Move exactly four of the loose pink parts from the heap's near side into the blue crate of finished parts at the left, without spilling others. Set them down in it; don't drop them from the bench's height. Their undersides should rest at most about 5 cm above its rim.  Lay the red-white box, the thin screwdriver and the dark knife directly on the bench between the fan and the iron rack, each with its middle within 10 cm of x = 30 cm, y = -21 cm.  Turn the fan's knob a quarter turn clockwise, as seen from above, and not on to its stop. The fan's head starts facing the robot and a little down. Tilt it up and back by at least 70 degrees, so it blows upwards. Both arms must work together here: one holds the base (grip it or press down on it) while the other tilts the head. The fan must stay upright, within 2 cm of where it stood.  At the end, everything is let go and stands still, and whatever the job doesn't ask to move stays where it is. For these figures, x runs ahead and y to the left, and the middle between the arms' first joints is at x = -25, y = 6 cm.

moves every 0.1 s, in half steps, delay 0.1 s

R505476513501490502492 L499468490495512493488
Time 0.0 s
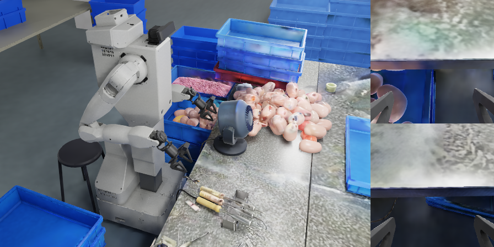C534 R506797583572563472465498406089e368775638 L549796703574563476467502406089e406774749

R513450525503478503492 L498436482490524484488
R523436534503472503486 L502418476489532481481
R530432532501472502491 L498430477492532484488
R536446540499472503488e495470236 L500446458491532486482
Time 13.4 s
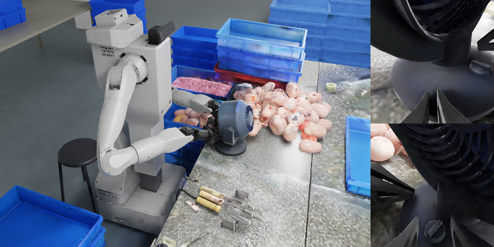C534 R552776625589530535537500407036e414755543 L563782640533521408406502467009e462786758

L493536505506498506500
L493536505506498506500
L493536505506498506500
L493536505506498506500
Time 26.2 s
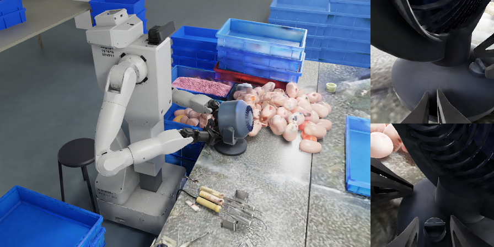C534 R552780626588530535537500407035e406769559 L563782640533521408406502467009e462786758

R503504497 L493536505508498506500
R503500497 L493536505506498506500
R503502497498500501484 L493536505506498506500
R501502497498500501484 L493536505508498506500
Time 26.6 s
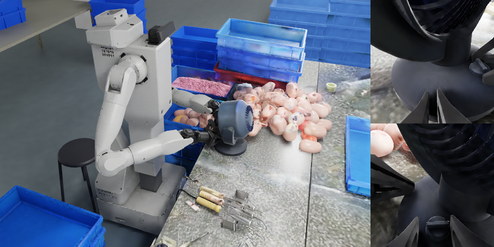C534 R553781626589530535537500407032e406769560 L563782640533521408406502467009e462786758

R501500502500498500492e496506508 L493536505508498506500
R499500503500498500494e496506508 L493536505508498506500
R499500504500500500494 L493536505506498506500
R501498502500500500494 L493536505506498506500
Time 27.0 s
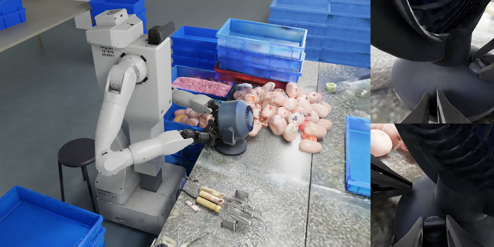C534 R553781626589530535537500407026e406770561 L563782640533521408406502467009e462786758

R501500502500514500504 L493536505508498506500
R500500500500528500500 L493536505508498506500
R501502502502538499500 L493536505508498506500
R499500503502536499500 L493536505506498506500
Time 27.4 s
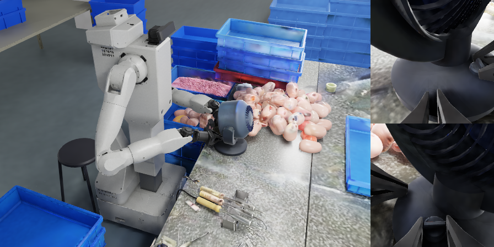C534 R553781626592530527528500404026e405772564 L563782640533521408406502467009e462786758

R499500503502536499500 L493536505506498506500
R499500504500536500500 L493536505508498506500
R499500503500536500500 L493536505508498506500
R499500504500534500500 L493536505508498506500
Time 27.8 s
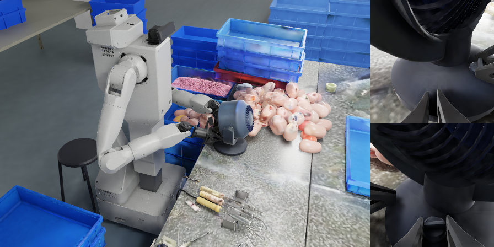C534 R553781625596529499499499400026e403781581 L563782640533521408406502467009e462786758

R499500503500534500500 L493536505506498506500
R499500503502536499500e498532618 L493536505506498506500
R499500504502536499500e497530635 L493536505508498506500
R499502503503524501500e501518580 L493536505508498506500e492500501
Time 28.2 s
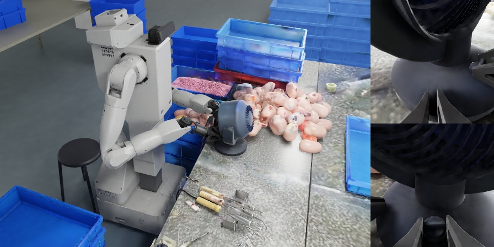C534 R553781625593529479478499402026e404786596 L563782640533521408406502467009e462786758

R499502504503512501500e509506520 L493536505506498506500e492500501
R499504504e511496473 L493536505506498506500e492500501
R499504503500512500500 L493536505508498506500
R501502502500512500500 L493536505508498506500
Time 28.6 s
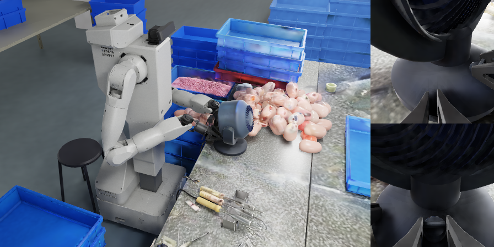C534 R553780625590529467466499406026e405789604 L563782640533521408406502467009e462786758

R499502504501508502500 L493536505506498506500
R501500504501498502514 L492534503506498506500
R501502502500498500510 L492534503506498506500
R500502500500498500507 L492536503507498508500
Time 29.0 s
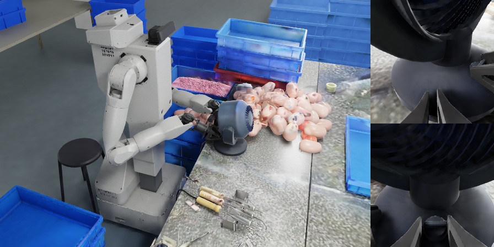C534 R553781625588529463462499407032e406789606 L563782640533521408406502466009e462786758

R498500494 L493536505506498506500
R498500494 L493536505508498506500
R501500496 L493536505508498506500
R497486499500498500500 L493536505506498506500
